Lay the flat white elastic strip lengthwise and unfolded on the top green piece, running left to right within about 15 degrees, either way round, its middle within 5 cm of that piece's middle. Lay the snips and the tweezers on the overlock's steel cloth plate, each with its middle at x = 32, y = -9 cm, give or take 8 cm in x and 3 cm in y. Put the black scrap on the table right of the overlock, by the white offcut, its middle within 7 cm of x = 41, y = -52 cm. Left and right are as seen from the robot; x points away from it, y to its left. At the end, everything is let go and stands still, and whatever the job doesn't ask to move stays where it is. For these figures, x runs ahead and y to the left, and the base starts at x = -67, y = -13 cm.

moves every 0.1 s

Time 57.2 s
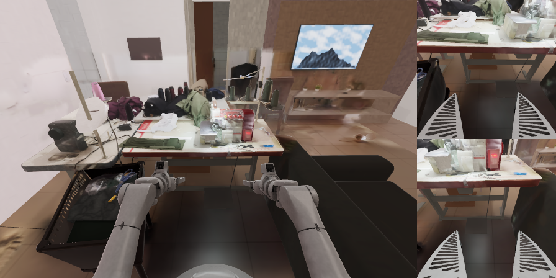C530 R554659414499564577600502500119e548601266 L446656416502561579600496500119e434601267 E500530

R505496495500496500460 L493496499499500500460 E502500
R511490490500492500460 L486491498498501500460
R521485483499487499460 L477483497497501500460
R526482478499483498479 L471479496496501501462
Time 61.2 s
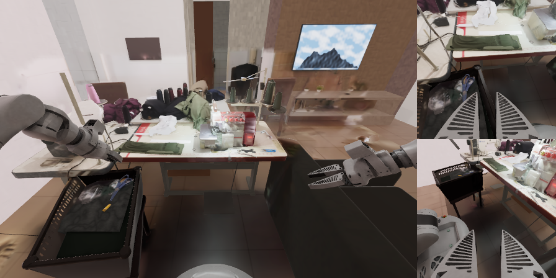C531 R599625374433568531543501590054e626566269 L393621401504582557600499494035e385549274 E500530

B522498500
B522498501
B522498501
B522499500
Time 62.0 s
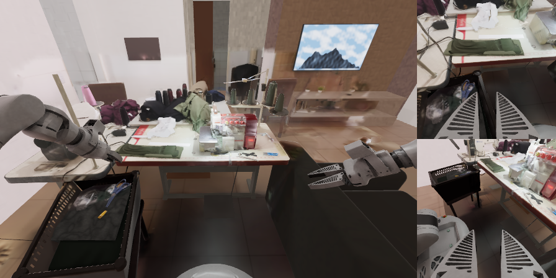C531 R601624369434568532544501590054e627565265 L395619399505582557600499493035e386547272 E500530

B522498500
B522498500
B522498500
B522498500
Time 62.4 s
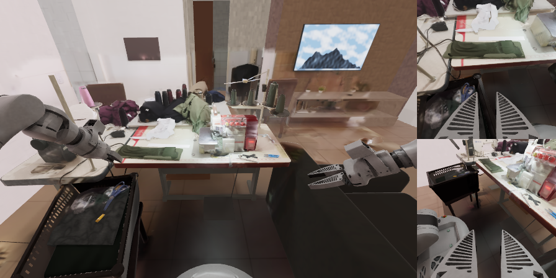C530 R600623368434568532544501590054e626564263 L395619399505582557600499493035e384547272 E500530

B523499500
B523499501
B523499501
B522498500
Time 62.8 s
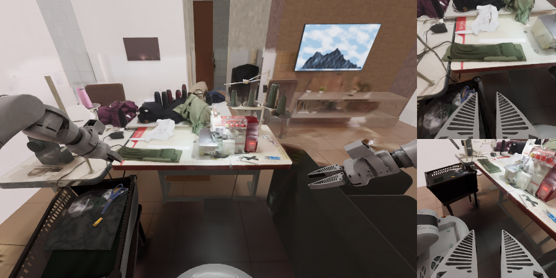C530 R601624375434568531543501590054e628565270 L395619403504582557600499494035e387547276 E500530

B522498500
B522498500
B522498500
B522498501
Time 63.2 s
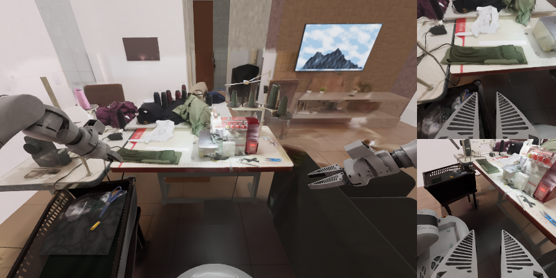C530 R601623372434568532544501590054e627564267 L396619403505582557600499493035e385547276 E500530

B522498500
B522499500
B522499501
B522499500
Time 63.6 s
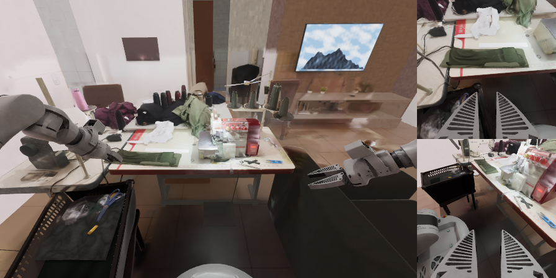C530 R600621373434568532544501590054e626562268 L395616403505582557600499493035e384544277 E500530

B522498500
B522498500
B522498500
B522498501
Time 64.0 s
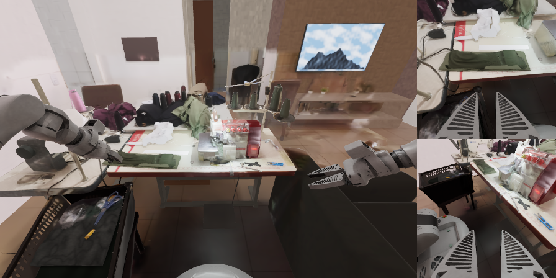C531 R599624375434568532544501590054e625565270 L394620405505582557600499493035e384547278 E500530

B522498501
B523498500
B523499500
B523499501
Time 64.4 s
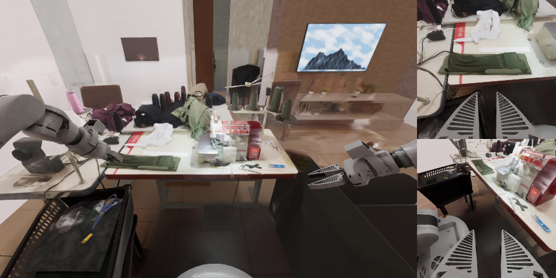C530 R599626374434568532544501590054e625567269 L394621405505582557600499493035e384549278 E500530

B522499500
B522498500
B522498500
B522498500
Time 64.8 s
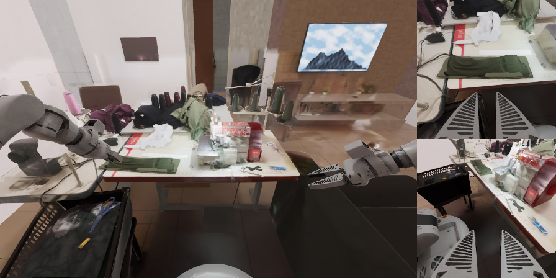C530 R604626371434568532544501590054e630567266 L398621401505582557600499493035e388549274 E500530

B522498501
B522498501
B522498500
B522499500
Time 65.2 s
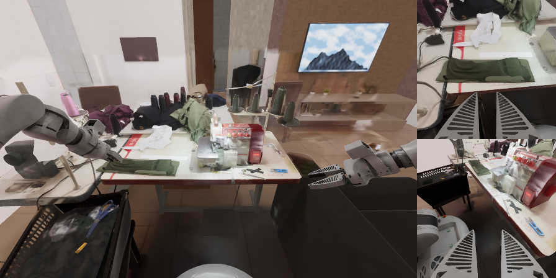C530 R599623374434568532544501590054e624564270 L393619405505582557600499493035e383546279 E500530

B522499500
B522499500
B522498500
B522498501
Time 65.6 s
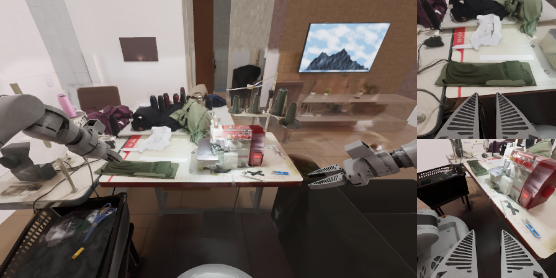C530 R598619378434568532544501590054e623560273 L392615408505582557600499493035e382543282 E500530

B522498501
B522498500
B523498500
B523498500
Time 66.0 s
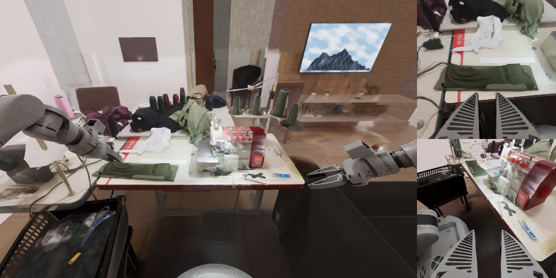C531 R601626373434568532544501590054e627567269 L396621403505582557600499493035e386549276 E500530

B523499500
B522499500
B522499500
B522498501
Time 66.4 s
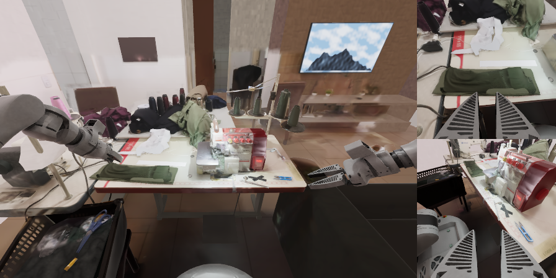C530 R599622372434568532544501590054e625563268 L393617403505582557600499493035e383545276 E500530

B522498501
B522498500
B522498500
B522498500
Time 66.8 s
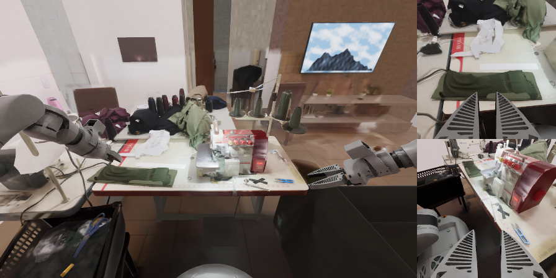C530 R601622373434568532544501590054e627563268 L396617404505582557600499493035e385545277 E500530

B522498500
B522499500
B522499501
B522499501
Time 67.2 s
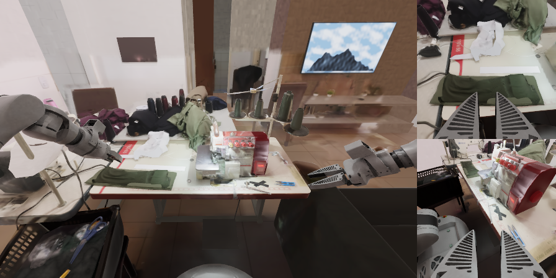C530 R603623374434568531543501590054e630564269 L397619403505582557600499494035e388546276 E500530

B522498500
B522498500
B522498500
B522498500
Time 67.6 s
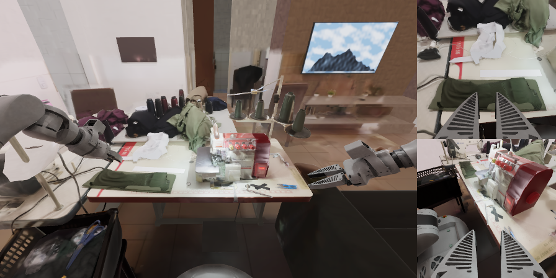C530 R599626377434568532544501590054e624567272 L393622408505582557600499493035e383549281 E500530

B523498500
B523498500
B523499501
B522499501
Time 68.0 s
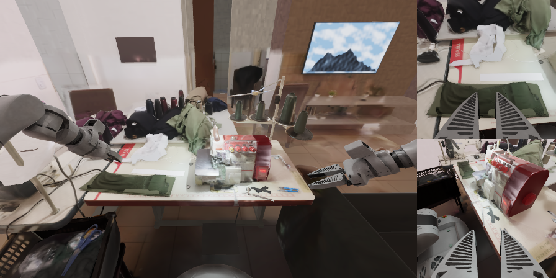C530 R600620378434568533545501589054e625561273 L395615410506582557600499492035e383543284 E500530

B522499500
B522498500
B522498500
B522498500
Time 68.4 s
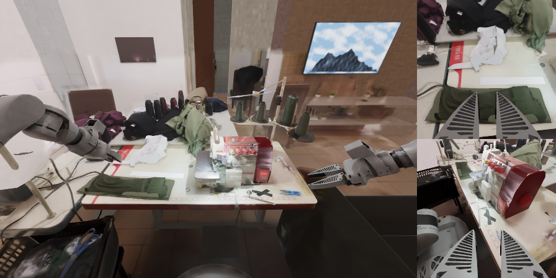C530 R600624376434568532544501590054e625565271 L394619407505582557600499493035e384547280 E500530

B522498500
B522498501
B522498501
B522499500
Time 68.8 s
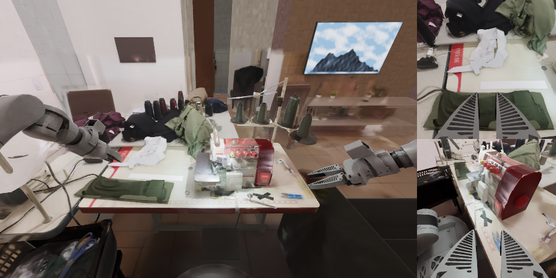C530 R596624374434568532544501590054e622565270 L391620405505582557600499493035e381548278 E500530

B522499500
B522499500
B522498500
B522498500
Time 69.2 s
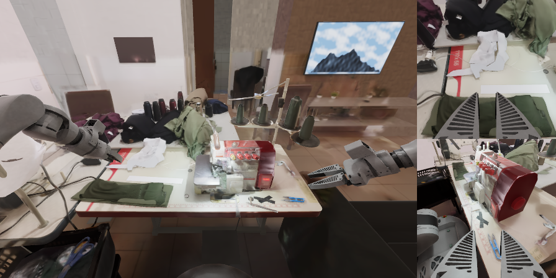C530 R602626375434568532545501589054e628567270 L397622407506582557600499492035e386549280 E500530

B522498500
B522498500
B518499500
B513499501
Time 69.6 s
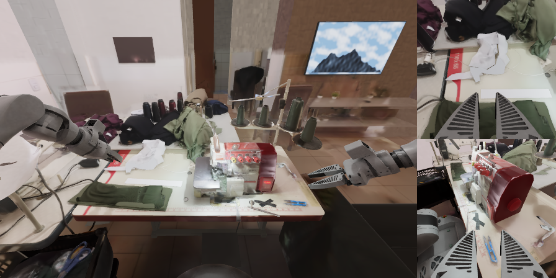C530 R600623373434568532544501590054e626564269 L394618403505582557600499493035e385546276 E500530

B508499500
hold
hold
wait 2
L499510505500499499500e502502504
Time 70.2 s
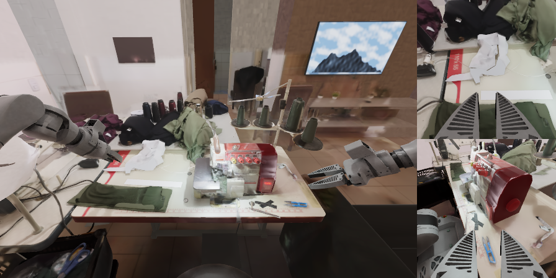C530 R599626374434568532544501590054e624567270 L393622405505582557600499493035e383549279 E500530

L496536513500498498500e505507509
L494565519500498497500e510514514
L492579518500499499500e513518516
L493573511500501501500e513518515
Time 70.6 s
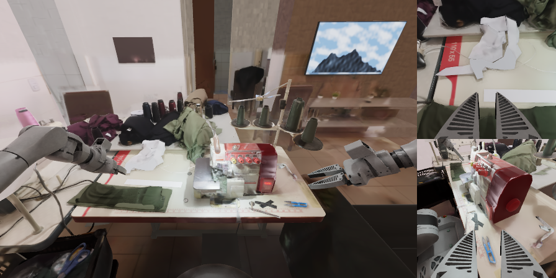C530 R599626374434568532544501590054e624567270 L390645410505582557600498495035e386554283 E500530

L497548506e509512509
L501519503e504505504
L501503502
hold
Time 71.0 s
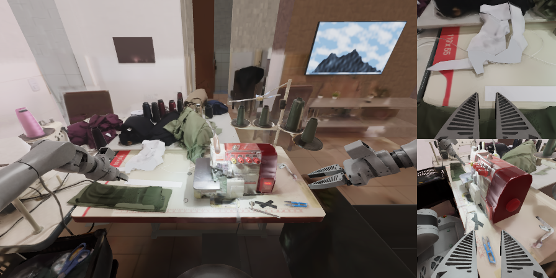C530 R599626374434568532544501590054e624567270 L389657412505582557600498494035e388557285 E500530

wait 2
L502502502
L502503504
L502504504
L502503505500501500500
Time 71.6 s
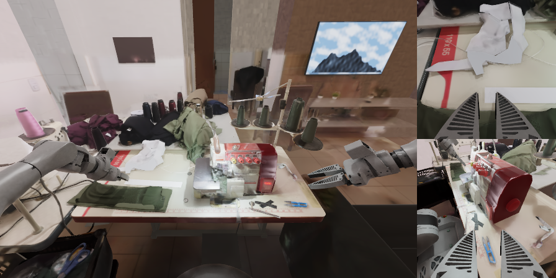C530 R599626374434568532544501590054e624567270 L389657413505582557600498494035e389557286 E500530

L502504505
L502503505
L502503505
L502503504
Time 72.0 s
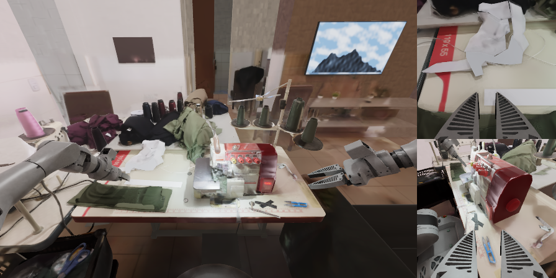C530 R599626374434568532544501590054e624567270 L389659415505582557600498494035e390557288 E500530

L502503505
L502504505
L502504505
L502502504
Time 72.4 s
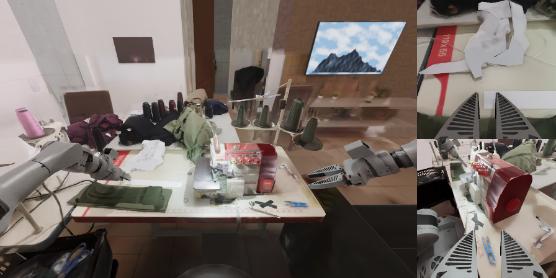C530 R599626374434568532544501590054e624567270 L390660416505582557600498494035e392557290 E500530

L501503502
L501504501
L501505500
L501504500
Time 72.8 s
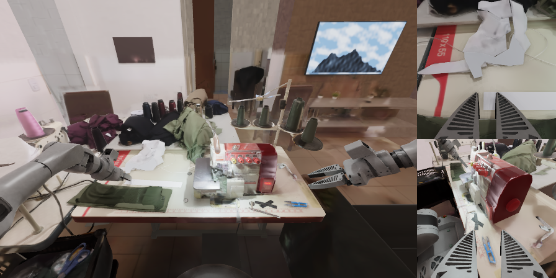C530 R599626374434568532544501590054e624567270 L390661417505582557600498494035e392558291 E500530

L501503500
L501503499
L501504499
L501504499
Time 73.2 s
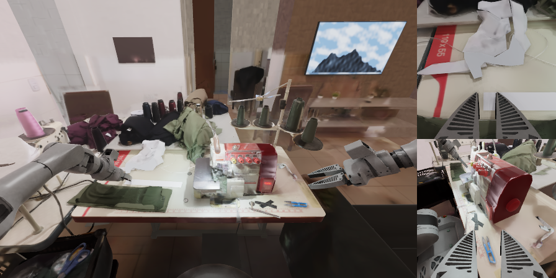C530 R599626374434568532544501590054e624567270 L390662417505582557600498494035e392558291 E500530

L500505499
L500505498
L501505498
L500500500
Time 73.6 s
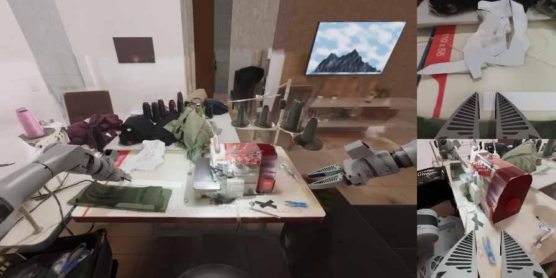C530 R599626374434568532544501590054e624567270 L390662417505582557600498493035e393558291 E500530

hold
hold
L501502499
L501502498
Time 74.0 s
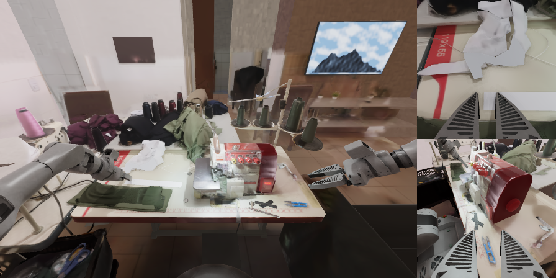C530 R599626374434568532544501590054e624567270 L390662417505582557600498493035e393558292 E500530

L501502499500500500465
L500501500501500500465
L499501500500500500486
L499500500500500500493
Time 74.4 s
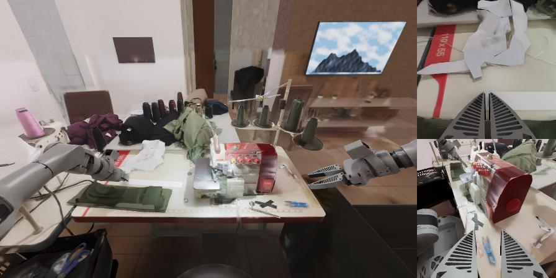C530 R599626374434568532544501590054e624567270 L390662417505582557600498493008e393558291 E500530

L500500500500500500493
L501500500500500500493
hold
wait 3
L509500500
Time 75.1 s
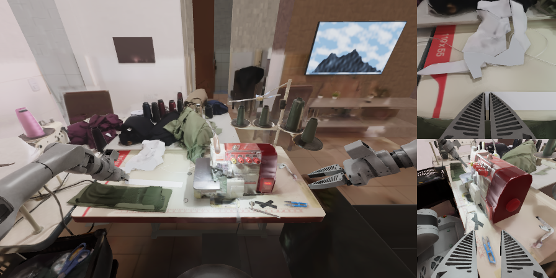C530 R599626374434568532544501590054e624567270 L390662417505582557600498493008e393558291 E500530

L518499500
L524500499
L524501498
L516490498
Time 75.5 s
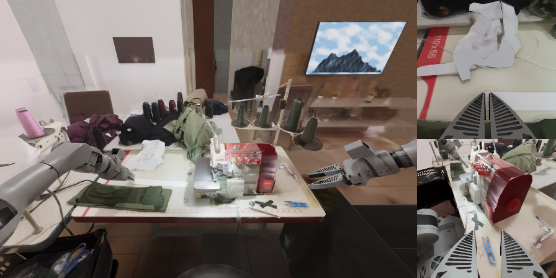C530 R599626374434568532544501590054e624567270 L398660417505582557600498494008e393560290 E500530

L509478499
L508462500
L512451500
L521448500
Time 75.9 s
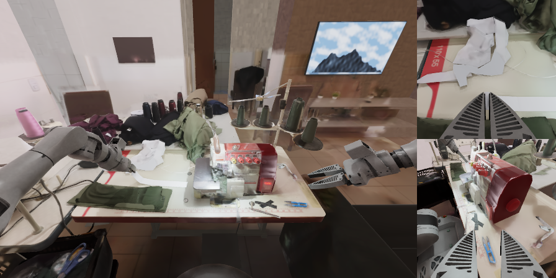C530 R599626374434568532544501590054e624567270 L403645416505582557600498494008e391558289 E500530

L528451499
L538456498e502497507
L543460498e506499511
L539458500
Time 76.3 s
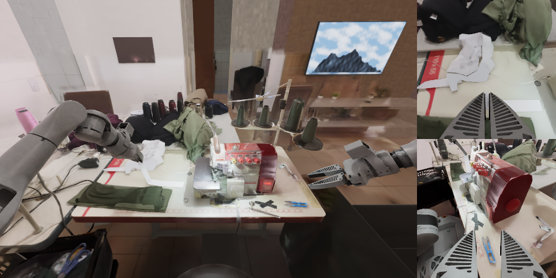C530 R599626374434568532544501590054e624567269 L415629415505582557600498494008e392557291 E500530

L543458500
L544459500
L541457502
L541456502e485428511
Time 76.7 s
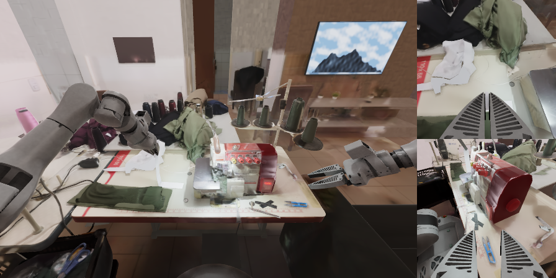C530 R599626374434568532544501590054e624567269 L437617412508584554600497490008e395553298 E500530

L525446507504497501493
L524436510505496500493e496413509
L529432511506497500493e506416510
L526439502506498499493e504430500
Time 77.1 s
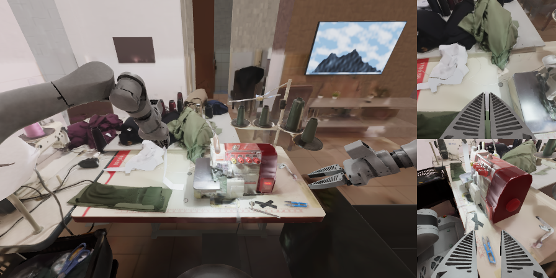C530 R599626374434568532544501590054e624567269 L451603408505585553600499492008e393521302 E500530

L522447492506499499493e500444490
L517459485505499499493
L511472480504499499493
L503484478
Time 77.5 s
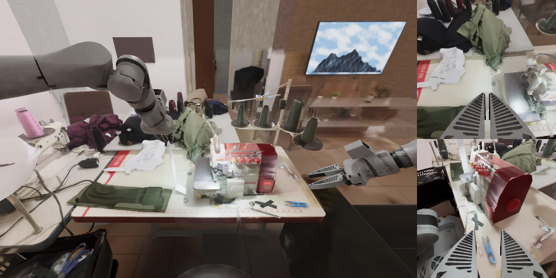C530 R599626374434568532544501590054e624567269 L457593400505583555600498493008e393506298 E500530

L501488481
L501490485
L500492490
L500493492
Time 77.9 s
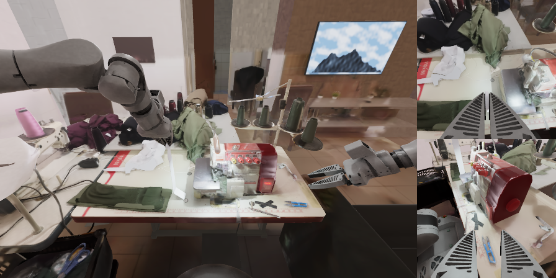C530 R599626374434568532544501590054e624567269 L458592392505582556600498493008e390502293 E500530

L500496493
L500495494
L500496496e501488495
L500496497e502487496
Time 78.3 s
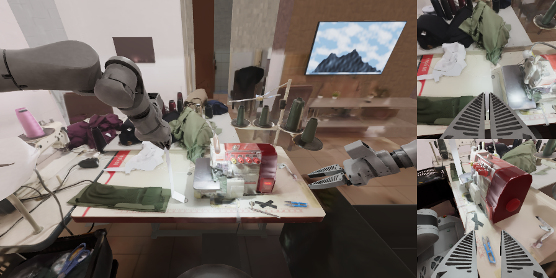C530 R599626374434568532544501590054e624567269 L457593388505583556600499494008e390499290 E500530

L503491500
L503493498
L502498496
L500499498e504487497
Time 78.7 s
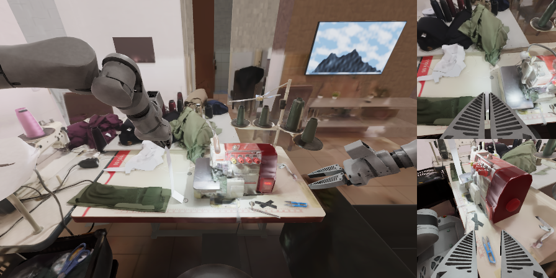C530 R599626374434568532544501590054e624567269 L458592386505583556600498493008e390497289 E500530

Le504487498
L503487506
L502494504
L502498502
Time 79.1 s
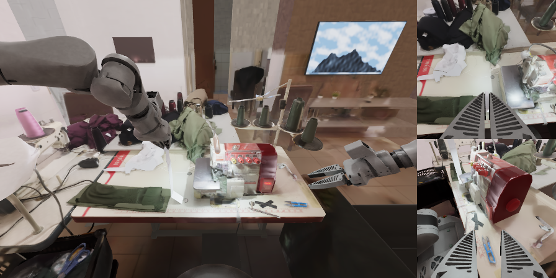C530 R599626374434568532544501590054e624567269 L458591387505582557600498494008e391495288 E500530

L502498502
L501498501
hold
hold
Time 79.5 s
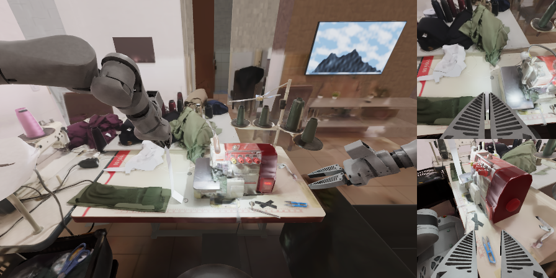C530 R599626374434568532544501590054e624567269 L458591387505582557600498494008e390494288 E500530

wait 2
L494503503500500501493e500500500
L476510510502500504493e498502498
L451519518504499508493e495504494
L432526520504498511493e493507492
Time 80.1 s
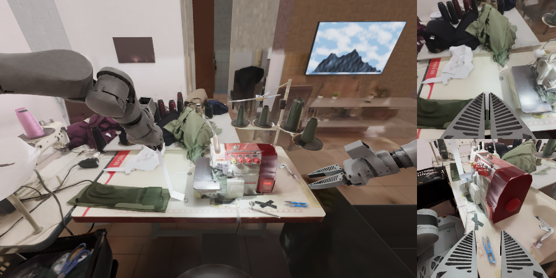C530 R599626374434568532544501590054e624567269 L448596390501581559600504494008e390495287 E500530

L419531517503498513493e491509490
L414537508501499514493e490510488
L416538499500500514493e490511487
L426534492499501513493e491510488
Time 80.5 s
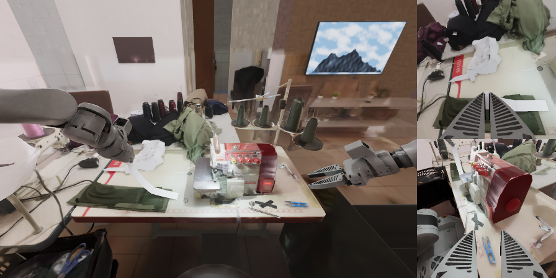C530 R599626374434568532544501590054e624567269 L411614393483578560596526494008e386500283 E500530

L443526490498501510493e493508490
L465515493499500506493e496505494
L485505498e498502497
L496499501
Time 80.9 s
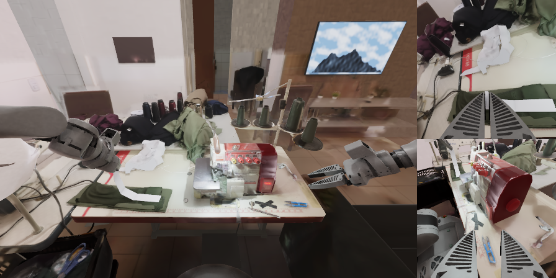C530 R599626374434568532544501590054e624567269 L399620390477577559594533493008e384502281 E500530

L498499501
L498501500
L498501500
L498501500
L498501500
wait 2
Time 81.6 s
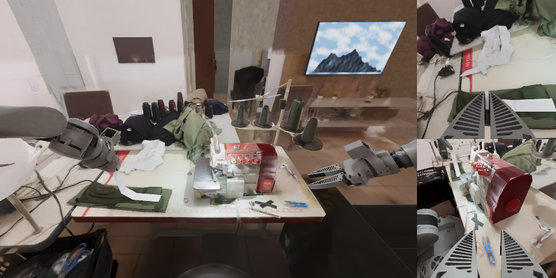C530 R599626374434568532544501590054e624567269 L399619390477577560594533494008e384503281 E500530

L493505502e500502502
L477520507500498500493e502506509
L459540511500496500493e504514517
L444554512500495502493e505522524
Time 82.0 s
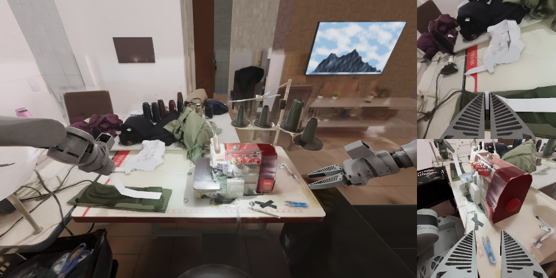C530 R599626374434568532544501590054e624567269 L390626394475576560594534496008e385504284 E500530

L437563508500497504493e506529526
L438567500499501505493e507533525
L446562494498503506493e507533521
L459548492498504505493e506528516
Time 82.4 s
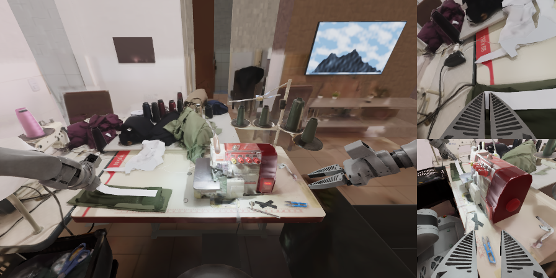C530 R599626374434568532544501590054e624567269 L363650397469574561591541496008e387517293 E500530

L477533491498503503493e504519509
L491516495e501509504
L500505499
L502501500
